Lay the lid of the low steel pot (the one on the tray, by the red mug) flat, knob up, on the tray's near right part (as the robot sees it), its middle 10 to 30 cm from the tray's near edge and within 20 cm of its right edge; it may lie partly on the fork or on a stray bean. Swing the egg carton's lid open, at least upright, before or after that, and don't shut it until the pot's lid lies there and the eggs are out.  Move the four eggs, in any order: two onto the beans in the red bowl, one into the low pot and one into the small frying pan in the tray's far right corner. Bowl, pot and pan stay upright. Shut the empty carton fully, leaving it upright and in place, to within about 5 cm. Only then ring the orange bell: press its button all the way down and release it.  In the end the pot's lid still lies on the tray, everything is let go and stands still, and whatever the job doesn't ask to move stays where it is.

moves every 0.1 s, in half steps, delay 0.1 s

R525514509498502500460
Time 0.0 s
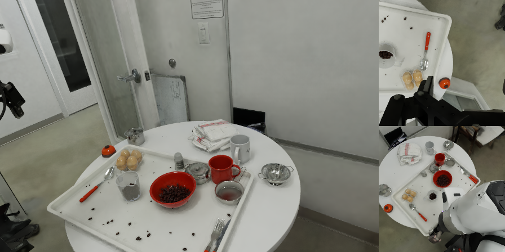C528 R372549386481592533408472526085e356464252

R550528519496502498460
R574540528494504497460
R568534527494502495460
R575536530494500495469
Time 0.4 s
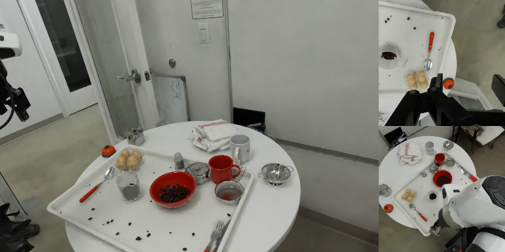C528 R377553388482593532408472528058e357462256

R579538534494500495478
R589542535492500495488
R571534529494500495500
R573536530494500495500
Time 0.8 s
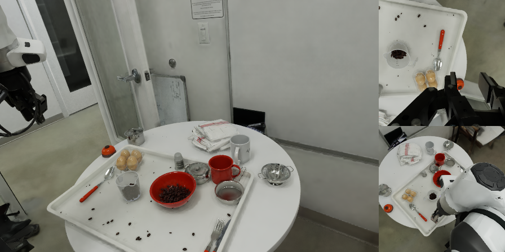C528 R387558391483594530408474530032e360458266

R577538532495500493500
R587542535495502493500
R572534527495500493500
R576538528495500493500
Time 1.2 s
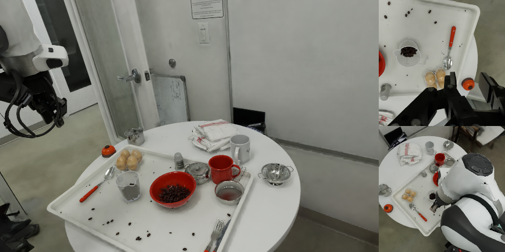C528 R396563395484595528409476533032e363455277

R579540530495500493500
R589544533493500493500
R572534527494500495500
R575538530494500495500
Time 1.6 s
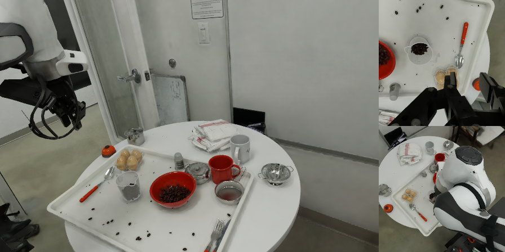C528 R405569398486596525409478535032e367454287

R577540530494500495500
R587544533495500493500
R572536527494500495500
R574540528494500495500
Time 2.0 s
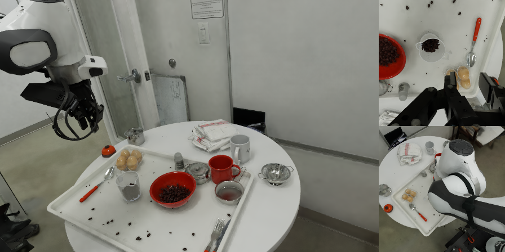C528 R415575402488597522409480537032e372455297

R577542530494500495500
R585546533495500493500
R570536527496500496500
R571540529496500496500
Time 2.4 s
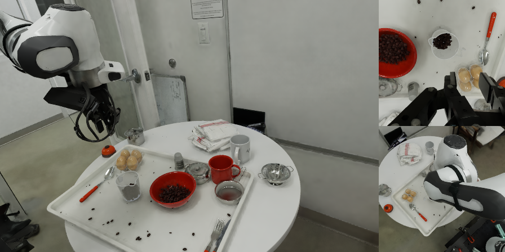C528 R424581405489598519409482538032e376457307

R575542532496500496500
R585546535494502495500
R568536527
R571540529496500496500
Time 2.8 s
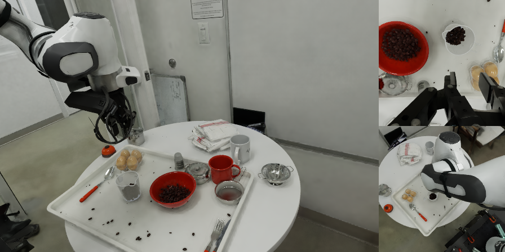C528 R434586409491598517410485540032e380460317

R573542530496500496500
R581546532494500495500
R566536527
R568540527496500498500
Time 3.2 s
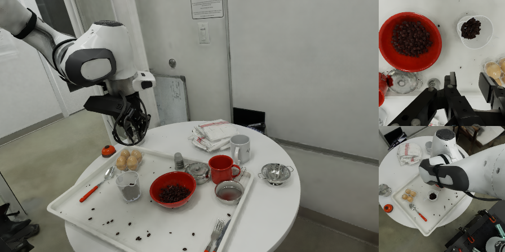C528 R443593412493599514410488542032e385465325

R572544527494500497500
R579548530494500499500
R564538523
R564542523494500499500
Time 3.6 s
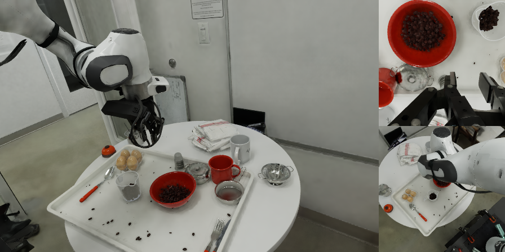C528 R453599416495599512410490544032e390471333

R568544525494500499500
R573548530492500499500
R558536522494500501500
R562542522492500501500
